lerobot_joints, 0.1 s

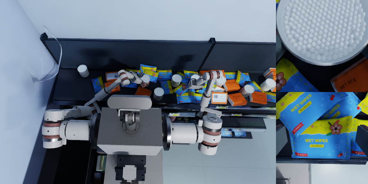R joints 135 -68 -85 -118 31 148 10, 396 -403 100, 25 0 -97, 1 -100 0, 78. L joints -116 -101 148 -106 -12 94 -11, 496 -66 46, 32 -47 -82, -82 -57 0, 77. Camera -198 -33 1171, 47 1 -88, 3 -100 0
{"right_j1.pos": 135.5, "right_j2.pos": -68.0, "right_j3.pos": -84.7, "right_j4.pos": -118.1, "right_j5.pos": 31.0, "right_j6.pos": 148.5, "right_j7.pos": 10.4, "right_grip.pos": 100, "left_j1.pos": -115.9, "left_j2.pos": -101.2, "left_j3.pos": 147.7, "left_j4.pos": -106.3, "left_j5.pos": -12.4, "left_j6.pos": 93.6, "left_j7.pos": -11.4, "left_grip.pos": 99}

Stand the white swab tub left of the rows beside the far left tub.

{"right_j1.pos": 135.5, "right_j2.pos": -68.0, "right_j3.pos": -84.7, "right_j4.pos": -118.1, "right_j5.pos": 31.0, "right_j6.pos": 148.5, "right_j7.pos": 10.4, "right_grip.pos": 100, "left_j1.pos": -115.6, "left_j2.pos": -100.8, "left_j3.pos": 148.4, "left_j4.pos": -104.0, "left_j5.pos": -12.4, "left_j6.pos": 90.4, "left_j7.pos": -11.3, "left_grip.pos": 100}
